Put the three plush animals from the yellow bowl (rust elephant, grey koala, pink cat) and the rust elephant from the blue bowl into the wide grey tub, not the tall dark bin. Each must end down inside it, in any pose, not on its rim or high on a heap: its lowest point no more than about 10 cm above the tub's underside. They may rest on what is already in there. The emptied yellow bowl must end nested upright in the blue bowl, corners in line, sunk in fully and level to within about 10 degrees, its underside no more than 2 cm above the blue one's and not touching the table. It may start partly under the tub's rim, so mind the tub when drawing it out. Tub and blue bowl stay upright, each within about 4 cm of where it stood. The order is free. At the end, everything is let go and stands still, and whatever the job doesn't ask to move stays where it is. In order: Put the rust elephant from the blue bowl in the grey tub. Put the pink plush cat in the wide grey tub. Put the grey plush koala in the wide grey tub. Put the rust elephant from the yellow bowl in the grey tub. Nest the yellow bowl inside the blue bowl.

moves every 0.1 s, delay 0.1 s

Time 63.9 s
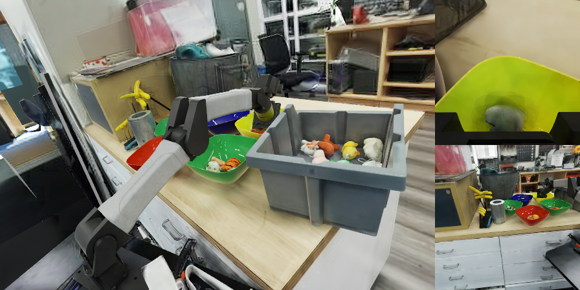C528 R523608457516563576592517466037

R503438493508501494500
R505425493510501492500
R509427496510502491500
R511417497511502490500
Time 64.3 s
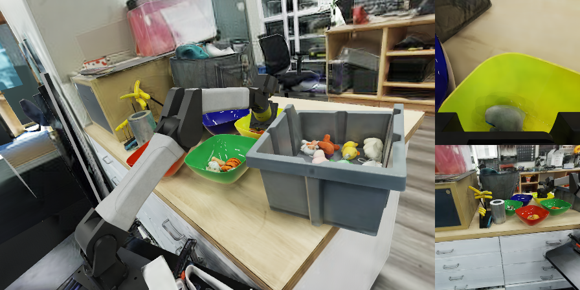C528 R520605456514562577593519468037

R512427497510502490500
R511438497508503492500
R511448496507503493500
R511454496506503493500
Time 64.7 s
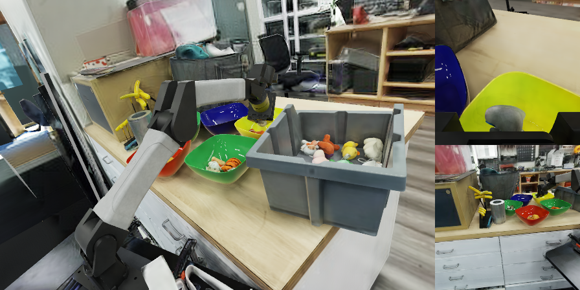C528 R520597456516559579594517469037

R511455496506503493500
R512454496506503493500
R510455497506503493500
R509459498505502494500
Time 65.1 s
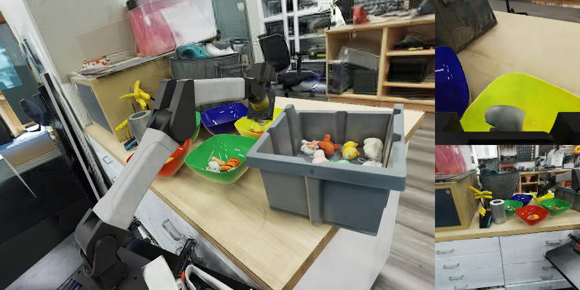C528 R520595456516557580594516469037

R508470497504502496500
R507486497502502498500
R505499498
R503505499
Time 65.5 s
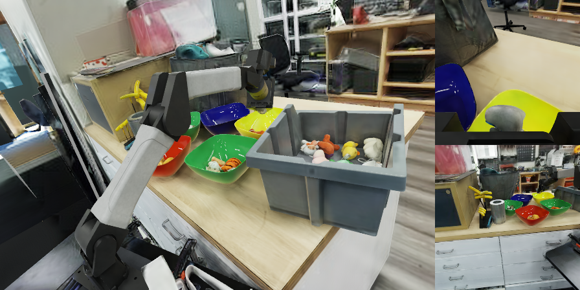C528 R522584456520553583594513469037

R500505501
R500505501
R500505501
R500505501
R500505501
R500504501
R500504501
R500504501
R500504501
R500504501
R500504501
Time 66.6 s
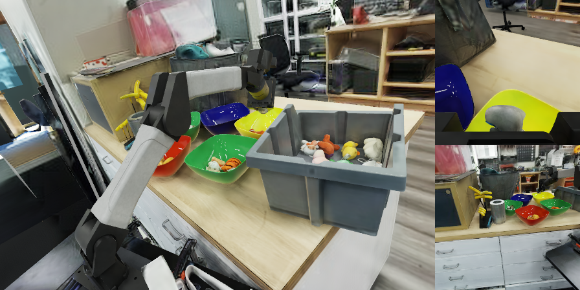C528 R522584456521552583594513468037

R499505501
R499507500
R499508500
R499508500
